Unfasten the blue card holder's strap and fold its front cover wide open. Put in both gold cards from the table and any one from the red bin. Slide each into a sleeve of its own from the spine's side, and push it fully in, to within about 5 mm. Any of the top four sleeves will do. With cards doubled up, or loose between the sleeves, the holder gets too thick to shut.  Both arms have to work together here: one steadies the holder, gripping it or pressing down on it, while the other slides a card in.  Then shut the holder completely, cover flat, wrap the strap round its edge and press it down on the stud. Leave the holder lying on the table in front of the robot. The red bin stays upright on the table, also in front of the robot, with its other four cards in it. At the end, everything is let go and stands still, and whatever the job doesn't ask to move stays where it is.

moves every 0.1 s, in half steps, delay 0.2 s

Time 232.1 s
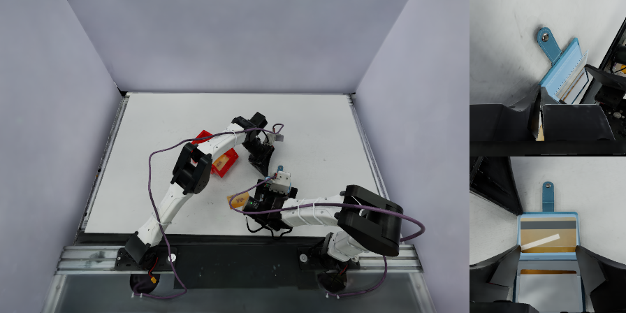C559 R539708336528543586596496471084 L534712353562571466546432443000

R498494495507500503490 L493460495502498490500
R497498492 L503462499506500487500
R497500492 L505466498506500487500
R498500495 L504470495505500489500
L505470498505500489500
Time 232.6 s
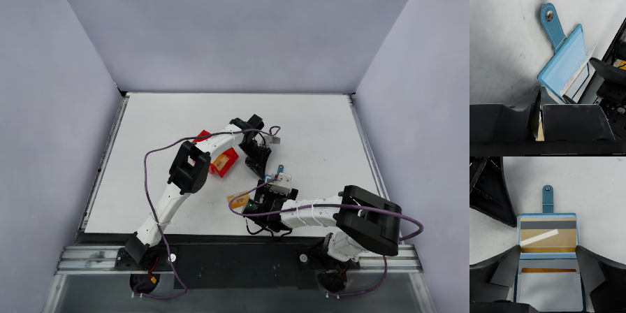C559 R539707336528539588595498470084 L531713351562570464546431445000

L506468501504500491500
L506470502502500490500
L506470501501500492500
L506468502501500492500
L506470501501500492500
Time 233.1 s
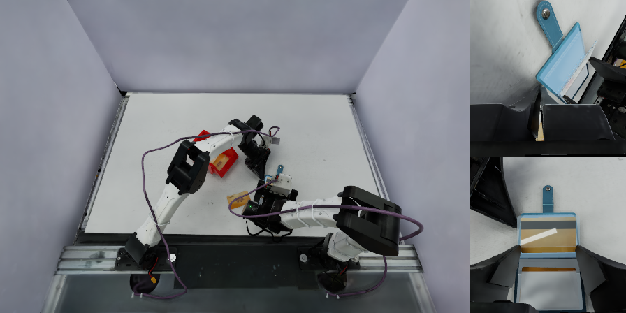C559 R539707336528539588595499470084 L531713351562570465546431444000

L506470501501500492500
L506470501501500492500
L506472501501500492500
L507472503503500493500
L507474503503500493500
L507480503501500494500
L506490501
